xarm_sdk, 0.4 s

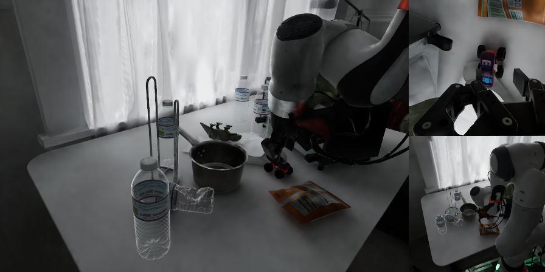R 434 -48 91, 18 -40 -90, 8 92 -39, 48. Camera 120 491 412, 69 -58 -43, -63 -77 4
arm.set_servo_cartesian([434.5, -48.2, 91.2, -156.5, 11.6, 179.8])
arm.set_gripper_position(467)

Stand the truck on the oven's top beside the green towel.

arm.set_servo_cartesian([446.2, -59.5, 94.2, -159.8, 12.1, 179.1])
